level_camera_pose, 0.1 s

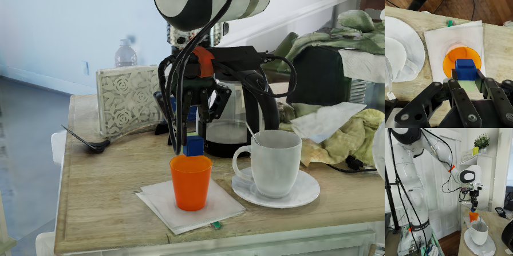R 1 357 831, 0 100 1, -94 0 -35, 32. Camera 498, 0 38 93, 100 0 0
R500589458500600501406500465032

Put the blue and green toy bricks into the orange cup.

R500592458500600500406500465000
